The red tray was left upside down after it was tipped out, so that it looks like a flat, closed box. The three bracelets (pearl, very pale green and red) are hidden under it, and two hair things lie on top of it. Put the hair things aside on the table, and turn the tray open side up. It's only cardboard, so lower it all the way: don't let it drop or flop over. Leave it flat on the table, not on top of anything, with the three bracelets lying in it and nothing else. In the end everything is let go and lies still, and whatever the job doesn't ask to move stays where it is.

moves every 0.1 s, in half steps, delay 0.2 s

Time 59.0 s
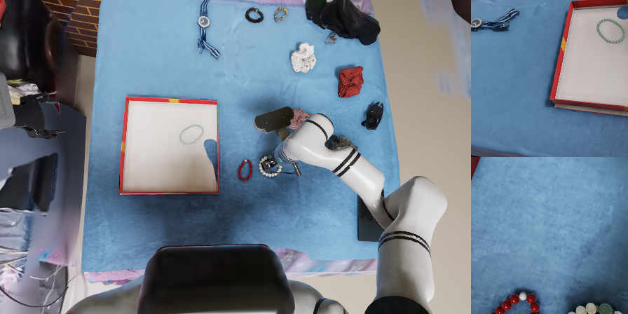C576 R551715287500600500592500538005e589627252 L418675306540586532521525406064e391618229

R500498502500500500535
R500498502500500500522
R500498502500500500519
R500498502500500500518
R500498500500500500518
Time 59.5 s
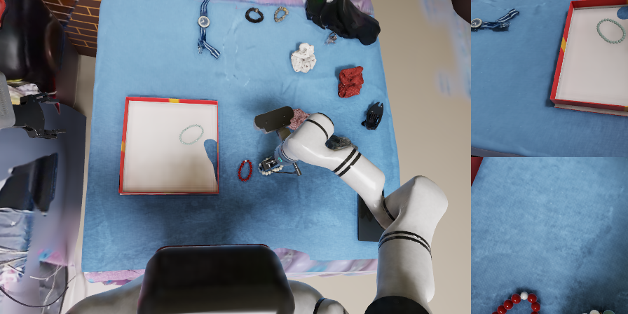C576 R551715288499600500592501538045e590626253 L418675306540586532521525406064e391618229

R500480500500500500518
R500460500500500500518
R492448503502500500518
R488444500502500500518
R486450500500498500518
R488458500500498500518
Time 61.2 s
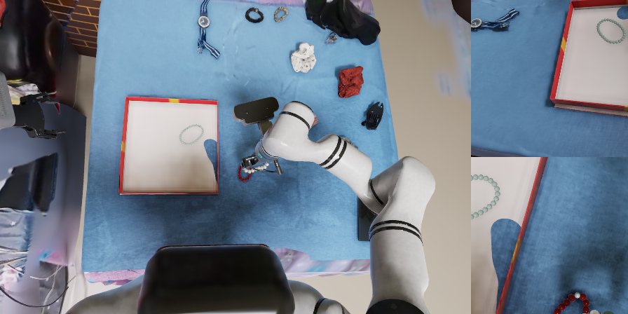C576 R535699286500600500595500531045e580623261 L418675306540586532521525406064e391618229

R430500489500506500518
R430500489500506500518
R428500487500506500518
R430498487500506502518
R430500487500506502518
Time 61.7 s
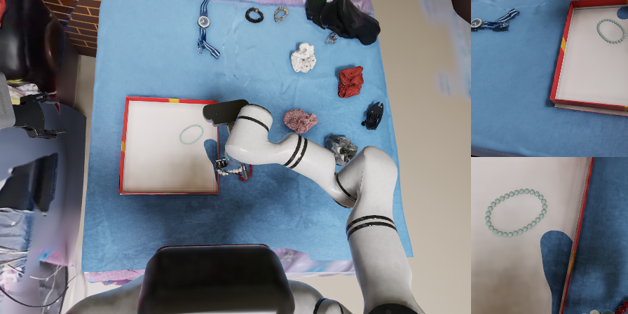C576 R518699283500600500597500524045e565624264 L418675306540586532521525406064e391618229

R428504489500506500518
R428504487500506500518
R444522489500504502518
R463536493500500502518
R477536495500500500518e482494500
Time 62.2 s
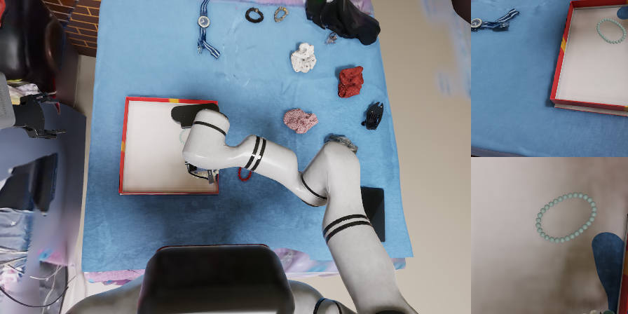C576 R501701281500600500599500517045e550623265 L418675306540586532521525406064e391618229

R479530495500500500518e484488504
R486518500500502500518
R492516499500500500518
R491518495500498502518
R494518497500500502518
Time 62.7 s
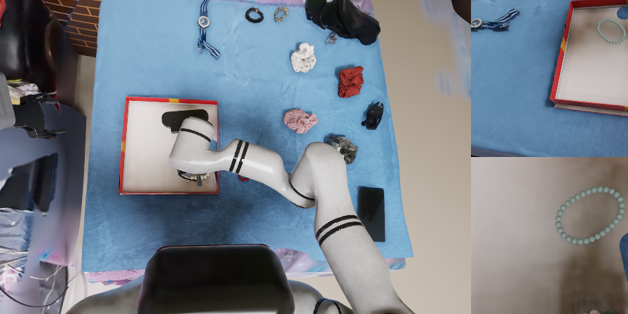C576 R496708280500600500599500516045e545623264 L418675306540586532521525406064e391618229

R496516499500500500518e497488506
R496516499500500500518e495484509
R494512503500500500518
R498510502500500500518
R496506497500500502468
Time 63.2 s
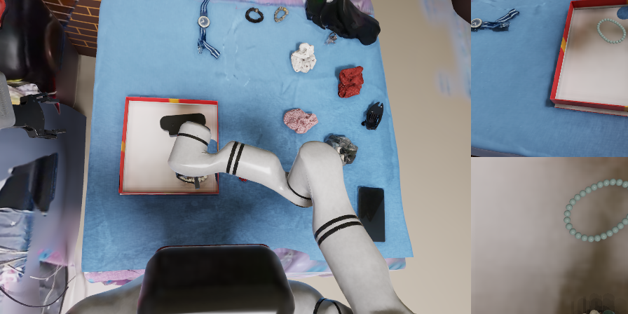C576 R495712280500600500599500516045e544622264 L418675306540586532521525406064e391618229

R498502496500500500468
R500502498500500500477e499494504
R498502498500498500494
hold
hold
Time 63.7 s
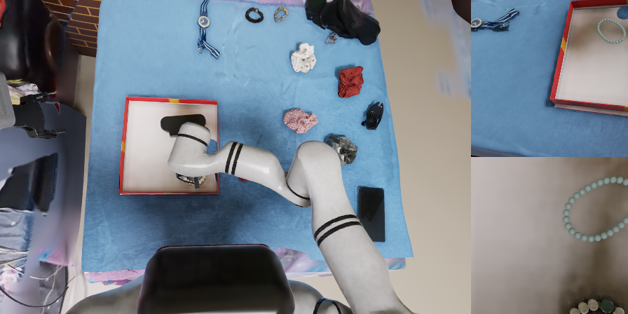C576 R495713279500600500599500516015e544621264 L418675306540586532521525406064e391618229

hold
hold
hold
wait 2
R502470500
R502440500
